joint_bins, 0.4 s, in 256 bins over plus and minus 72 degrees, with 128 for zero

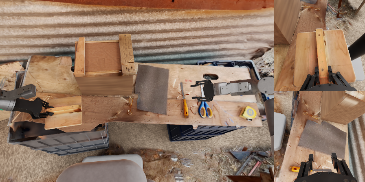R joints 116 85 -116 -82 45 -22 80, 400 -352 224, 20 71 -68, 92 10 38, 42. L joints -74 80 87 -92 -51 10 -74, 361 255 113, -2 -77 -64, -98 -12 17, 19. Camera 118 -10 889, 39 -13 -91, -6 -99 12

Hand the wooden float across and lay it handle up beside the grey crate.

128 128 128 128 128 128 128 154 131 129 129 144 124 122 148 0
